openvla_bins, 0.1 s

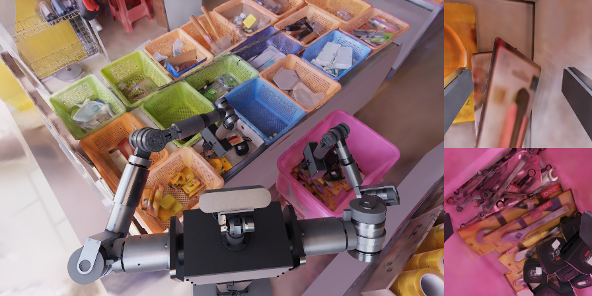R 423 114 1301, -1 50 87, -11 -86 50, 80. L -66 9 1259, -35 38 85, -61 -79 10, 57. Camera 1176, -2 -51 -86

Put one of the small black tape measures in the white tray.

128 128 128 128 128 128 255 128 123 110 129 131 136 180
